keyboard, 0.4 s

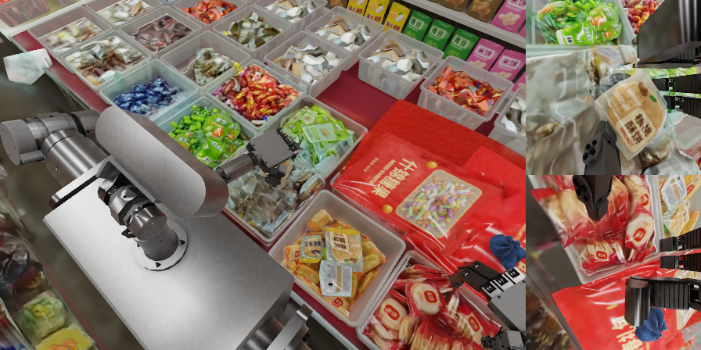R 489 759 127, -1 100 -2, -8 -2 -100, 103, tips -59 -38 150, -92 -154 147, -69 -176 144, -6 -90 65. L 36 828 567, -15 99 -3, 40 8 91, 82, tips -57 69 138, -84 173 130, -52 181 130, -11 105 33. Camera 1009, 0 84 54, 100 0 0

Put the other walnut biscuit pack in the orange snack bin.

R> z2 L> r26 s1 x2
